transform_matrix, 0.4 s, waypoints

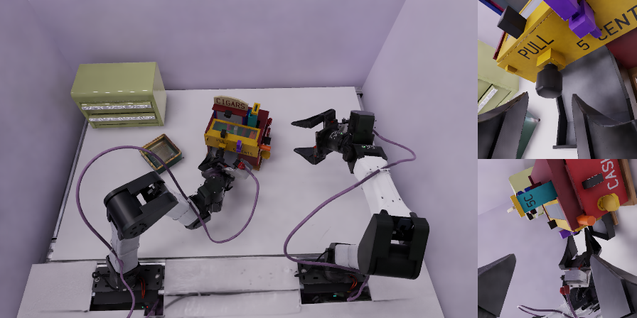R 353 -212 224, 66 58 -48, -48 -17 -86, 87. L 355 40 101, 98 -19 -9, -20 -68 -71, 51. Camera -156 -6 958, 51 -3 -86, -4 -100 1
right matrix: 0.580 -0.479 0.659 0.353 -0.799 -0.173 0.576 -0.212 -0.162 -0.861 -0.483 0.224; gripper: 0.087
left matrix: -0.077 -0.197 0.977 0.355 -0.707 -0.680 -0.193 0.040 0.703 -0.706 -0.087 0.101; gripper: 0.051

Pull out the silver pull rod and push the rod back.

left matrix: -0.104 -0.194 0.976 0.364 -0.709 -0.674 -0.209 0.030 0.698 -0.713 -0.068 0.108
